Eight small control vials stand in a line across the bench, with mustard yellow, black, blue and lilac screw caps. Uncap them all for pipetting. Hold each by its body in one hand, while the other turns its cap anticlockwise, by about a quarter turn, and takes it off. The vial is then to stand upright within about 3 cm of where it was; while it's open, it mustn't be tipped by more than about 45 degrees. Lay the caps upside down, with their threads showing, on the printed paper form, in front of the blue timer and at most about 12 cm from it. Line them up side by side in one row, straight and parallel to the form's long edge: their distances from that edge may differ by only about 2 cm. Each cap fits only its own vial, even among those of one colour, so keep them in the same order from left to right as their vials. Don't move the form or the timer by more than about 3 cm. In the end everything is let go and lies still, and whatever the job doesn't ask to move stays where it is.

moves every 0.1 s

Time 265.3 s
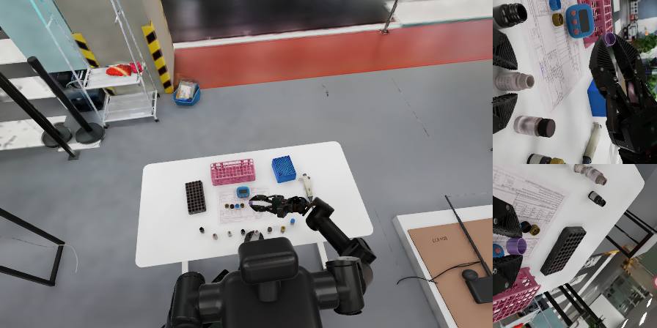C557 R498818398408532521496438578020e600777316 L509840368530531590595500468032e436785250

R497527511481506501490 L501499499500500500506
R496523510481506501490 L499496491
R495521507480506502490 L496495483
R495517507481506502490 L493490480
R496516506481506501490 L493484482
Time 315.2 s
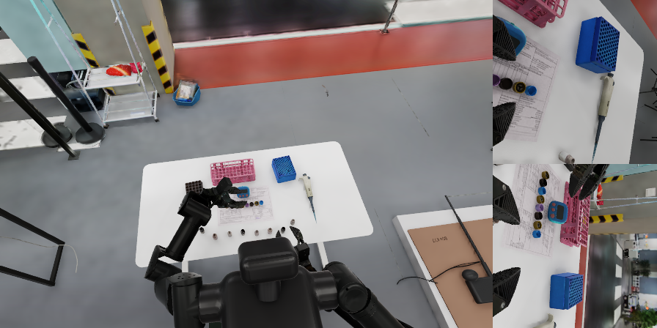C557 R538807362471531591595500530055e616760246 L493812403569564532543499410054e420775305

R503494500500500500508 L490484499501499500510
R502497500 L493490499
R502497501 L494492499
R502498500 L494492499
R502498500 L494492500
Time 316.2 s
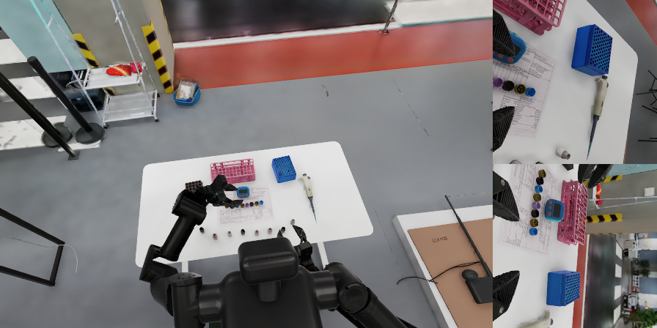C557 R540804362471531591595500530060e618758246 L489804402569564533543500410060e417773304

L498499501
hold
hold
hold
hold
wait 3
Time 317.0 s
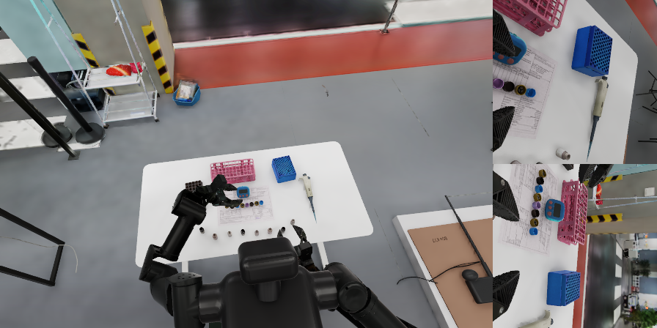C557 R540804362471531591595500530060e618758246 L489804402569564533544500410060e417772304

hold
hold
hold
hold
hold
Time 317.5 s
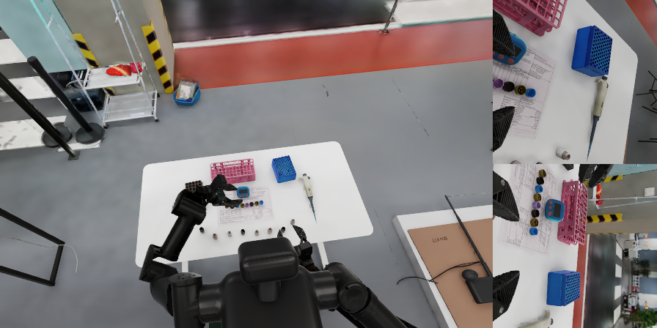C557 R540804362471531591595500530060e618758246 L489804402569564533544500410060e417772304

hold
hold
hold
hold
hold
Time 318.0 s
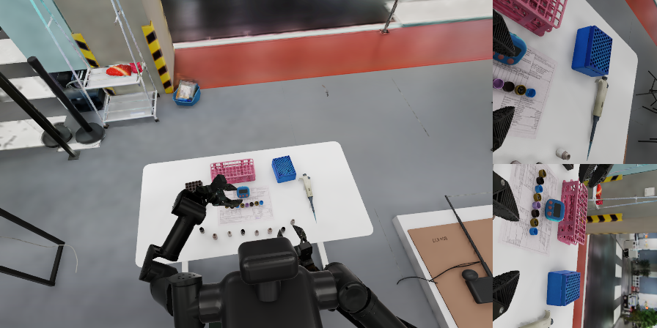C557 R540804362471531591595500530060e618758246 L489804402569564533544500410060e417772304

done
